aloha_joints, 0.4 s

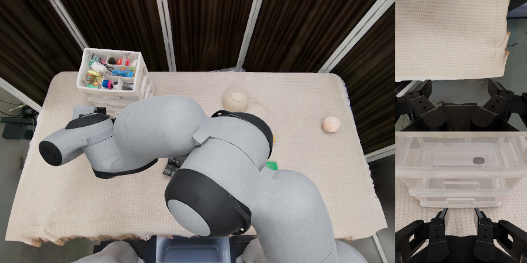R joints 29 45 31 -94 -81 125 68, 504 293 101, 64 -9 -76, -13 -99 1, 38. L joints 15 -25 30 -141 16 119 80, 285 562 287, -2 2 -100, -100 1 2, 85. Camera 144 -36 845, 37 0 -93, -2 -100 -1
[0.261, -0.431, 0.516, -2.466, 0.276, 2.068, 1.403, 1.00, 0.511, 0.790, 0.548, -1.637, -1.408, 2.181, 1.190, 0.45]

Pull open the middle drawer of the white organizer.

[0.261, -0.431, 0.516, -2.466, 0.276, 2.068, 1.403, 1.00, 0.502, 0.799, 0.544, -1.635, -1.415, 2.203, 1.192, 0.45]
